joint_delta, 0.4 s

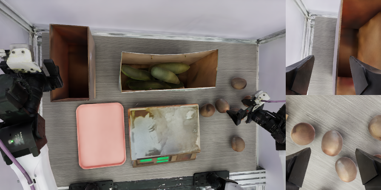R joints -16 96 77 -42 -29 -40, 393 -353 137, 54 35 -76, 53 -85 -1, 87. L joints 14 115 120 -41 9 5, 534 420 261, 80 4 -59, 7 -100 2, 70. Camera 455 204 852, -1 -17 -99, 0 -99 17

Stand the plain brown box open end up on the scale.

R479502478495451412501 L493500504534520518501
